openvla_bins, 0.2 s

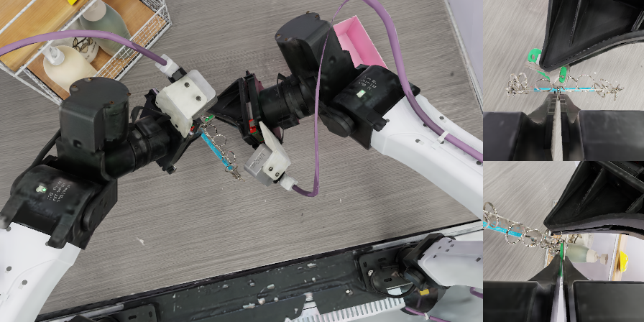R -44 -78 556, -88 30 38, -47 -36 -80, 4. L -74 -50 562, 62 -39 68, 64 75 -16, 2. Camera 764, 0 -18 -98

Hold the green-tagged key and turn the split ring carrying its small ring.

125 127 129 128 128 128 0 128 128 128 128 128 128 0
